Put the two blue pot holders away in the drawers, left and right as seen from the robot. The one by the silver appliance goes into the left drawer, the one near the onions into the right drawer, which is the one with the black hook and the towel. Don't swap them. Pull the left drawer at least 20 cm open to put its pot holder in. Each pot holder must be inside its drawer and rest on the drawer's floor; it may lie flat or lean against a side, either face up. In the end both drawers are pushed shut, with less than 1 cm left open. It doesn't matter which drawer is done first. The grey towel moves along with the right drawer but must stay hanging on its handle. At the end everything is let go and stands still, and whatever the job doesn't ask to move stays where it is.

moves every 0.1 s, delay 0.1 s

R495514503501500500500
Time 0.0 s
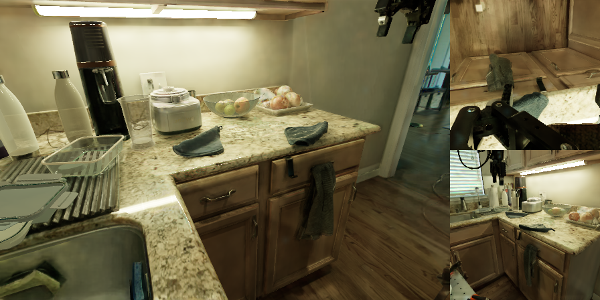C524 R600504395483598494408482466088e677442298

R490527507502500500500
R485540510503500500500
R487533507
R486535507503499500492
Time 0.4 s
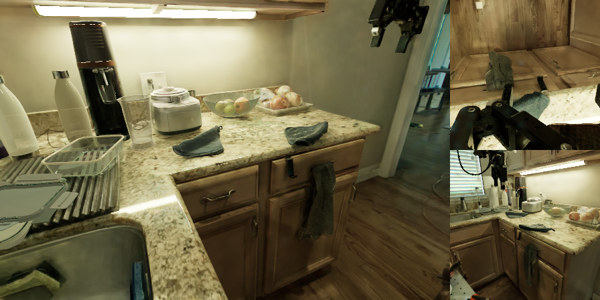C524 R598511396484599495408483466088e676441299

R485535509504499501492
R483539510505499501494
R487531507503499501500
R487532507503499501500
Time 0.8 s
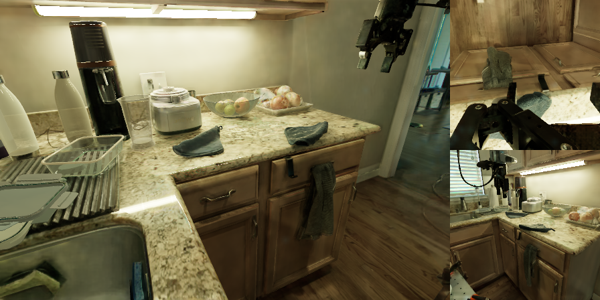C524 R593523399484599499408485465080e673440303

R486534509503500501500
R483539510504500501500
R486531507503499501500
R485533507503499501492
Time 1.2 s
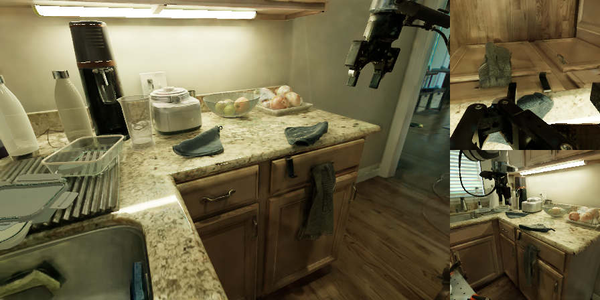C524 R590533401484599502408486464080e670439307

R484534509503500502492
R483539510504500502494
R486531507
R485533507502500501500
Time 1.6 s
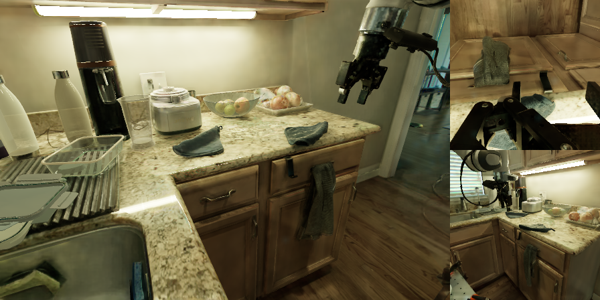C524 R586544404483598505408486462071e666438312

R484534508503500501500
R481539510503500501500
R485531507
R485534508502501501492
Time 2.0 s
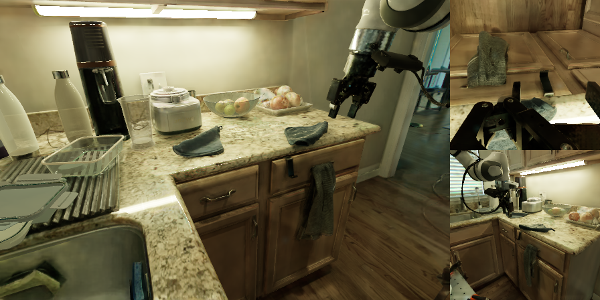C524 R583552406483598507409487461071e662438317

R484535510503501501492
R482540511504501501494
R486531508503501501500
R485534508503501501500
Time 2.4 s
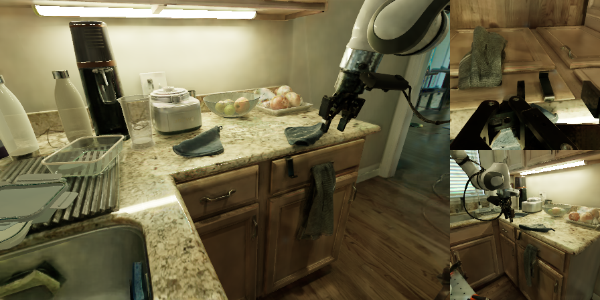C524 R578564408482598510409487461063e655439326

R485535510504501501500
R483539512505501501500
R486531509504501500500
R485533511504501501494
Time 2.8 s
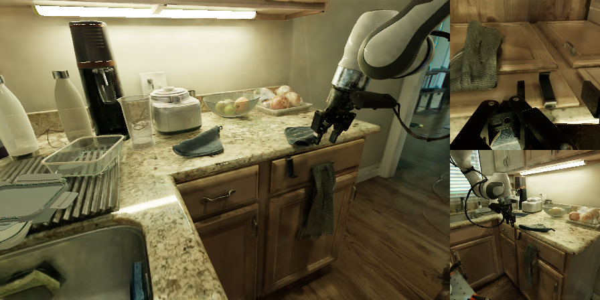C524 R575573411481597513409488460063e649441333

R483534514505501502494
R480538518507501504495
R483530515505501503500
R482532517506502504500
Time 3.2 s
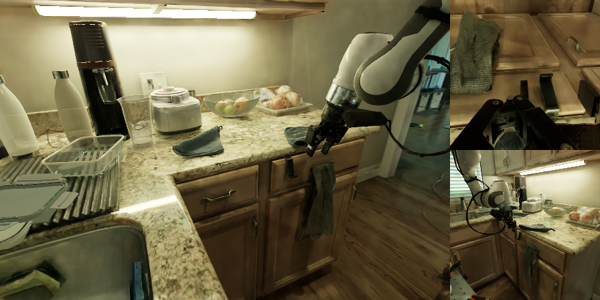C524 R571585413479596519409488459057e642445342

R481533522508502505500
R479537525510503507500
R484530519507502505500
R484532519507502505500
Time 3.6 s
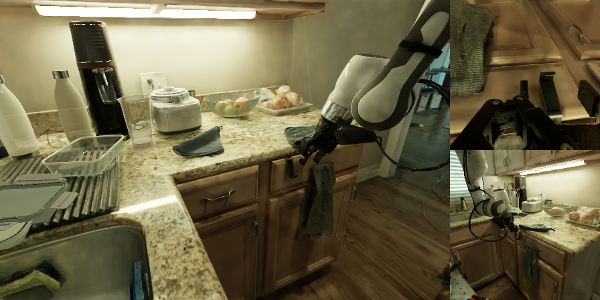C524 R567593417475593525409486460057e635450349

R483529521508502505500
R483527521508502506500
R484526519507502505500
R486522517506502505500
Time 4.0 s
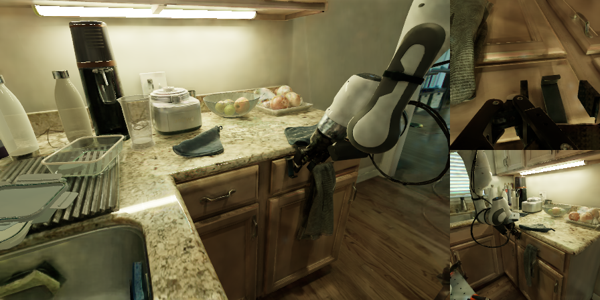C524 R563602421470590533410485459057e625459355

R488517516505502504500
R490513515504502503500
R491510513503502502500
R492508512503502502500
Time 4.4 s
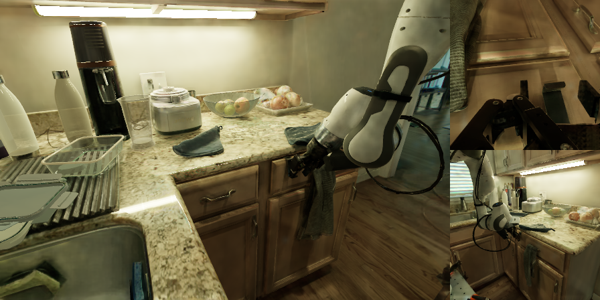C524 R561608424468588536410484459057e620464359

R492507511503502502500
R493508511503502502500
R493508510502502502500
R495506509502502502500
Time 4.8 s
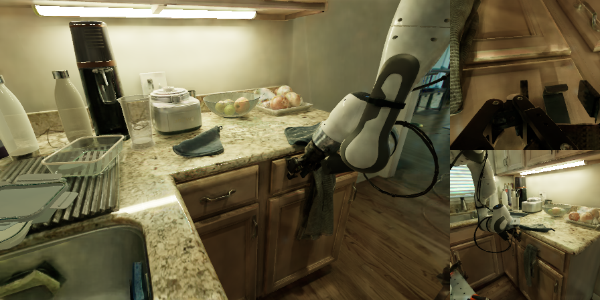C524 R560610425467587537410484459057e618467360

R496503508501502501500
R497501507
R497499507
R497498506
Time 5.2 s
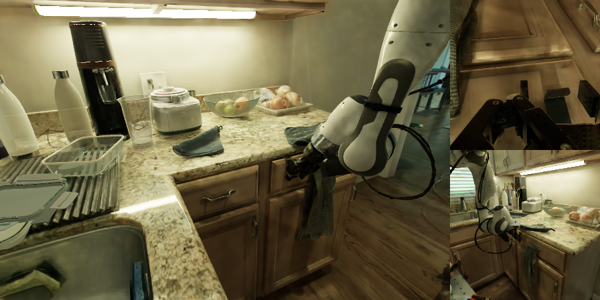C524 R559611425467586538410483459057e617469361

R498499506
R498499505
R499500503
hold
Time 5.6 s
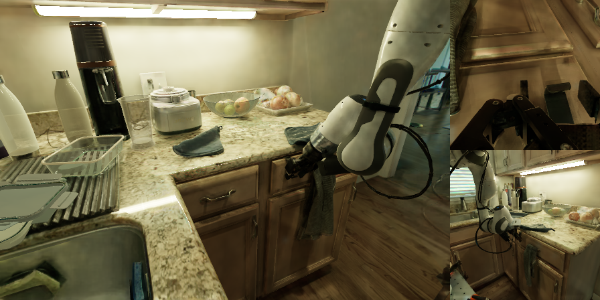C524 R559610427467586539410483460057e617469361

hold
hold
hold
hold
R500500499500500500460
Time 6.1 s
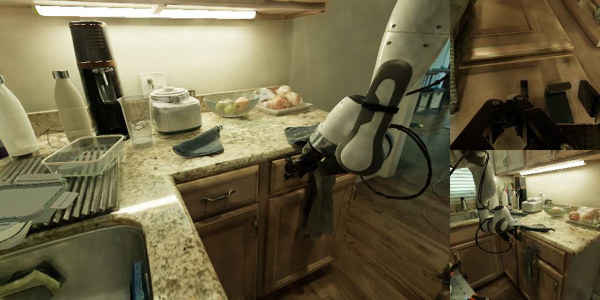C524 R559611427467586539410483460057e617469361

R500500499500500500460
R500500499500500500460
R500500500500500500460
R501500500500500500465
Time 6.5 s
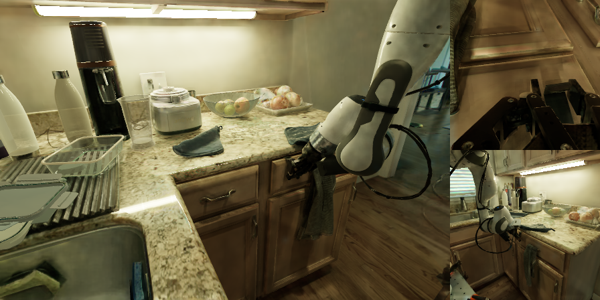C524 R559611427467586539410483460026e617469361

R501500500500500500475
R503501501500500500479
R503501501500500500479
R503501501500500500479
R503501501
R503501501
R503501501
R503501501
R504501498
R505501495
R508501487498500498490
R512501479496500497490
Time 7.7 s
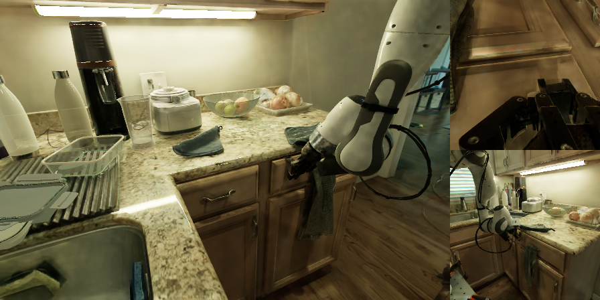C524 R558611427466586539410483460021e617469361

R517501466494499496490
R523501453491499494490
R528501441489499492490
R531501433487499491490
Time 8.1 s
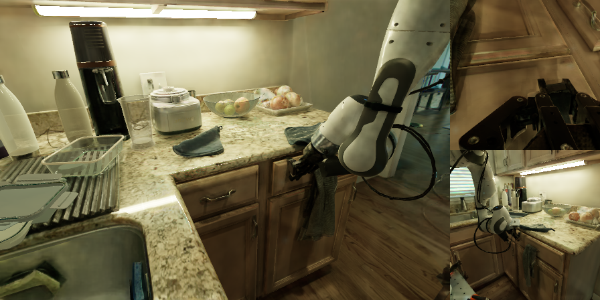C524 R560610422467587537410483460021e618467359

R528501439488499491490
R529502437488499491490
R529502436488499491490
R525502444489500492490
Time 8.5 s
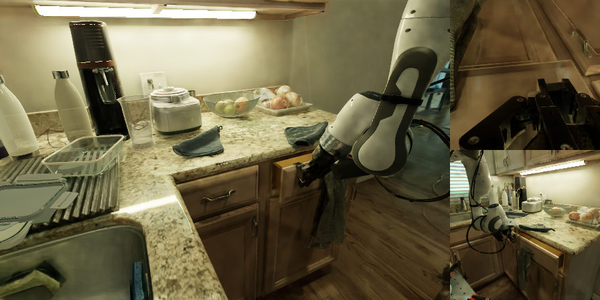C524 R565610412471590531410485459021e620462356

R526502441488500491490
R527502438488500491490
R525502445489500492490
R526502440489500492490
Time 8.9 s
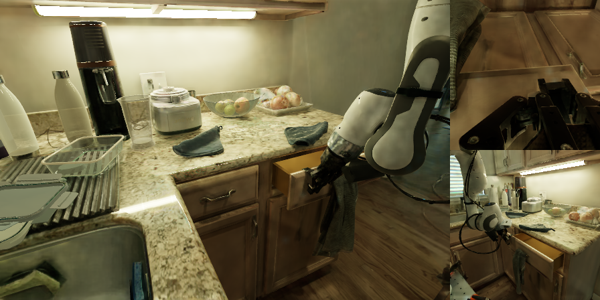C524 R570610400475594524410487459020e623458351

R527502437488500491490
R524503443489500492490
R524503444489500492490
R523503447490500492490
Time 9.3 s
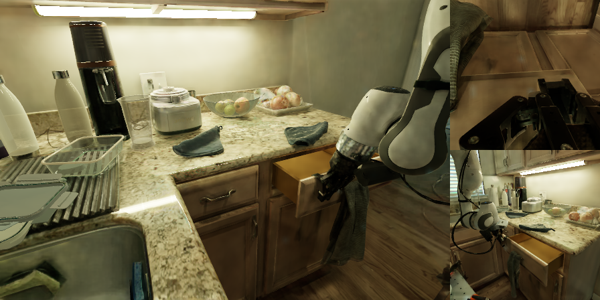C524 R574610390479596518410488459020e626454348

R521503450490500492490
R519503456491500493490
R517503459492500493490
R516503463493501494490
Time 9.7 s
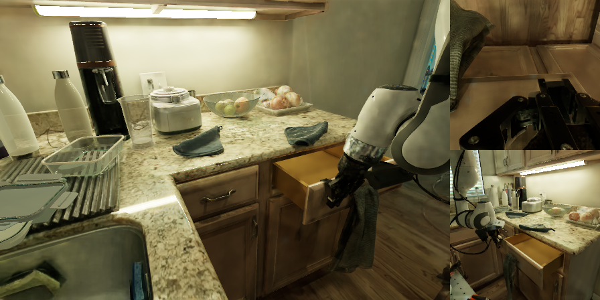C524 R577610384482597514409489459020e628452346

R514503465493501494490
R514503466493501495490
R513503468493501495490
R513503468494501495490
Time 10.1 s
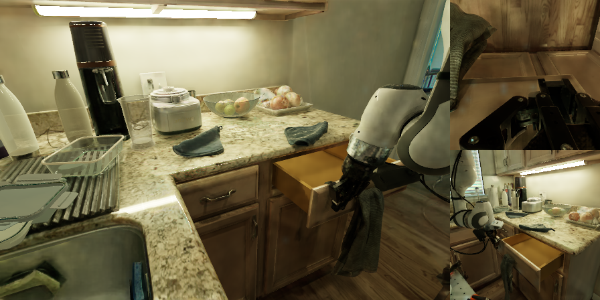C524 R579610380484598511409489459020e629451344

R513503469494500495490
R512503470494500495490
R511503472494500495490
R510503474495501495528
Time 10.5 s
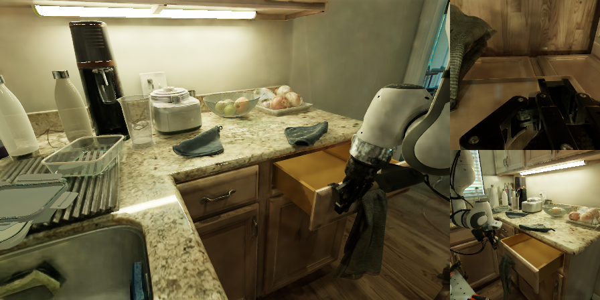C524 R580610377484598510409490459020e630450344

R509503476495501495528
R509503478495501496528
R504500483497500498520
R500497488498500499511
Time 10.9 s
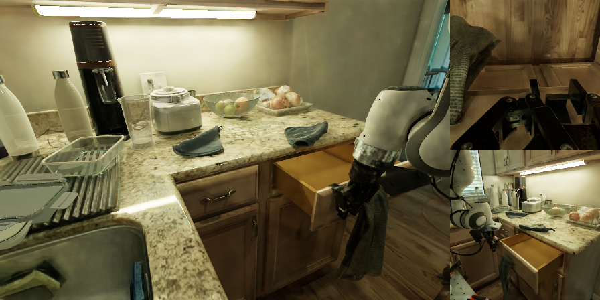C524 R583612374488599507409491460042e630450344

R499496493
R498495497
R499495500
R499495501
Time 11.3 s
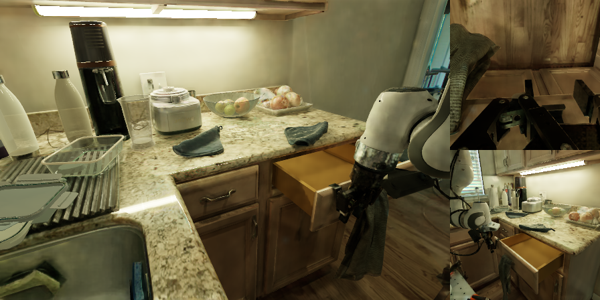C524 R583612371489599505409491460048e630450343

R500496501
R500498500
hold
hold
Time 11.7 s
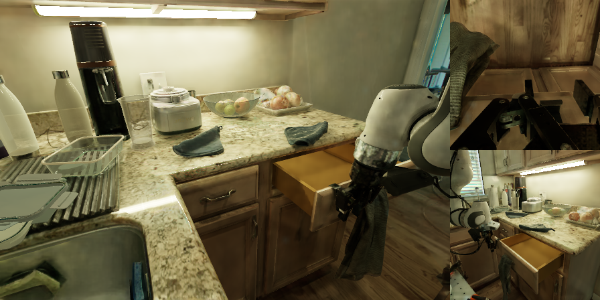C524 R582611371488599505409491460048e631449342

hold
hold
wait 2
R501476499498500496500
R501452498495500492500
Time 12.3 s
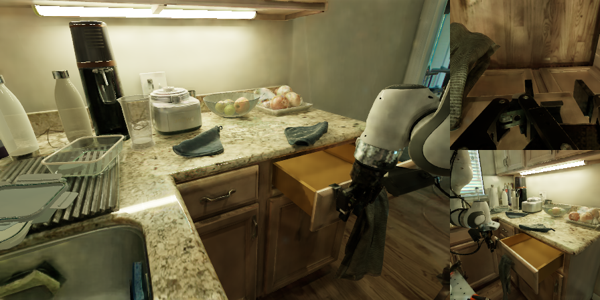C524 R583611371489599505409492460048e633448341

R500428498493500490500
R497411500493499490500
R498407501493500490500
R500411501494500490500
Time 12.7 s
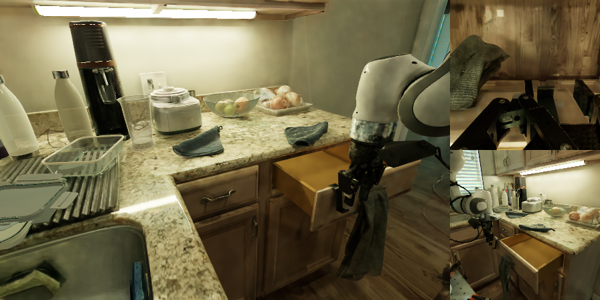C524 R584590370502600496408500460048e647441329

R501427517495501493500
R502443533497502495500
R503464548499503497500
R504480556500503498500
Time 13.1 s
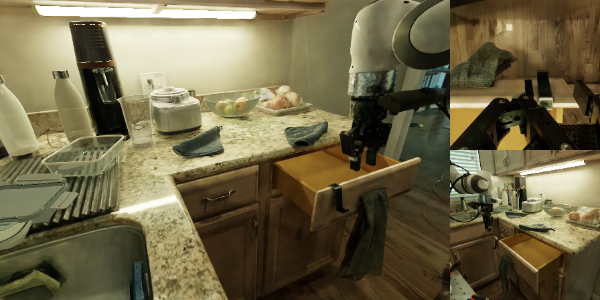C524 R584569374507599492407504463048e659438320

R504490558501501499500
R502497548
R500499548500499499500
R499498551501500499500
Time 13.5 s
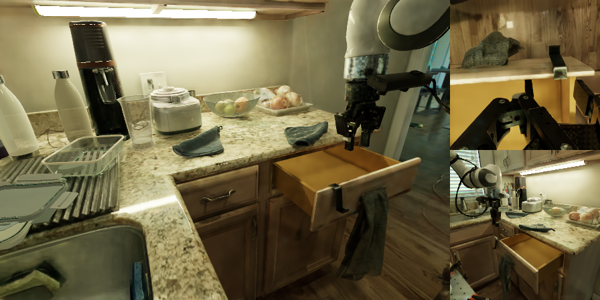C524 R586564387506600492405503468048e659438322

R500496556
R500498550
R500498551501499498500
R500498553501500499500
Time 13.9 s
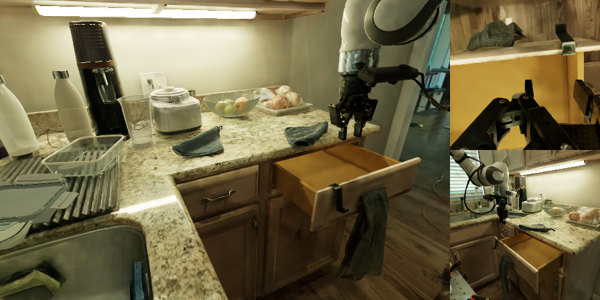C524 R587562398504600493404502471048e656439326

R501497558
R502499551501499499500
R502499553501499498500
R502499554501500498500
